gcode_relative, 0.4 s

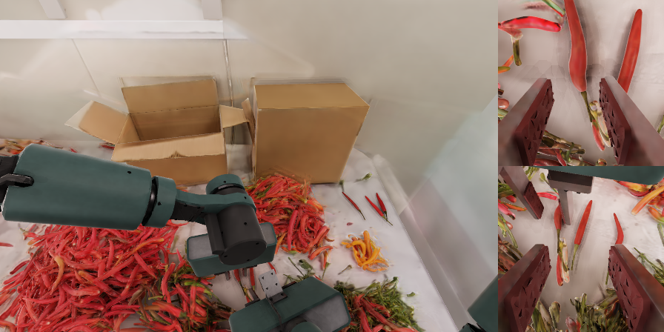R 569 -21 86, 58 26 -77, 41 -91 0, 34. L 621 36 32, 0 0 -100, 22 -97 0, 27. Base. Camera 426 0 559, 70 2 -71, 2 -100 -1

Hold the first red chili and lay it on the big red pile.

T1 G91 G1 X0.0 Y0.0 Z0.0 A0.0 B0.0 C0.0 S32.7
T2 G91 G1 X6.9 Y-0.4 Z-2.1 A0.0 B-0.3 C-3.5 S26.3
